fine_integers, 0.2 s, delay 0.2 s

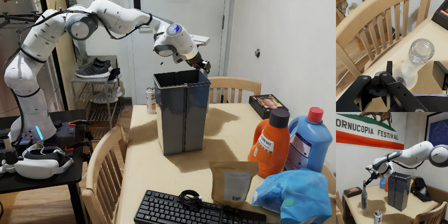R 852 71 260, 57 34 -75, 57 -82 6, 58. Camera 356 -1301 850, 19 84 -50, 98 -22 -1
85244,7064,26049,-26612,-8565,-10348,5760

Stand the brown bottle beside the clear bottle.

82422,4367,35198,-26255,-13279,-10139,5816
